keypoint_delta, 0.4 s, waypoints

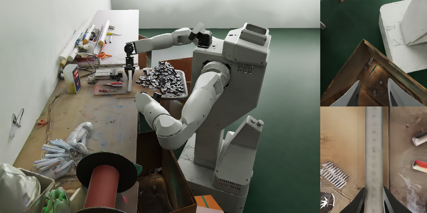R -215 980 1791, 2 92 -38, -100 1 -3, 23. L -31 1002 1385, 31 82 48, 82 2 -57, 36. Camera 1021, 0 56 83, 100 0 0

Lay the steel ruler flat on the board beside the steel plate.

R501519499487501499509500500 L500500500503500498496500503
